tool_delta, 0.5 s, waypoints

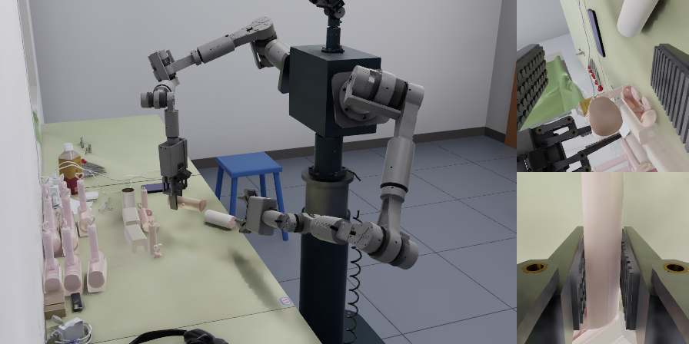R -252 727 1711, 0 100 1, -44 1 -90, 15. L -52 715 1635, -39 27 88, -12 93 -34, 56. Base. Camera 846, 0 34 94, 100 0 0

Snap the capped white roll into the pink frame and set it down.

R562507490499500441495 L445509488529486470502 B500500500
